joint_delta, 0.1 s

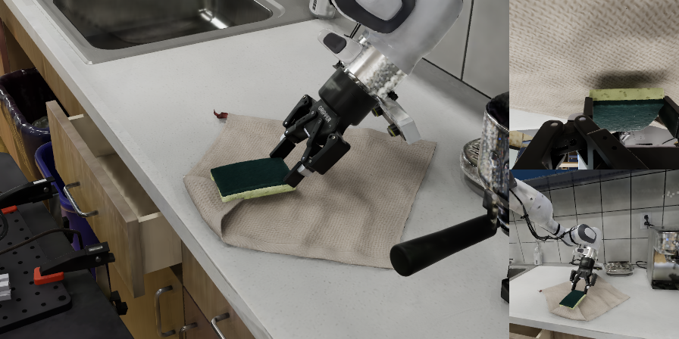R joints 17 55 -44 -86 27 84 158, 488 -145 220, -64 18 -75, -27 -96 -1, 66. Camera -75 -1007 858, 43 73 -53, 86 -51 0

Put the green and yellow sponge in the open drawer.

R500506469553505427500460
